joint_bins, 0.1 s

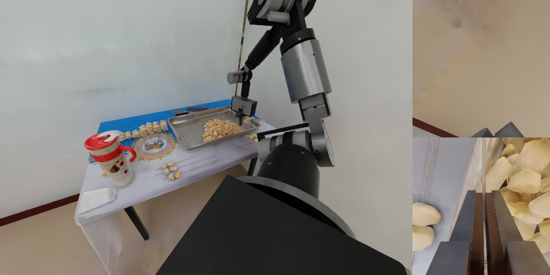R joints 56 68 -116 -95 -7 -44 72, 368 -811 104, -2 -5 -100, 98 -20 -1, 1. L joints -12 52 -54 -99 -124 146 5, 415 539 304, -2 -1 -100, -100 0 2, 74. Torso joints 474. Base. Head -55 36. Camera 105 -46 556, 46 -67 -59, -82 -57 0

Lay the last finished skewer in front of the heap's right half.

136 128 122 113 127 135 138 0 128 128 128 128 128 128 128 255 128 128 128 128 128 128
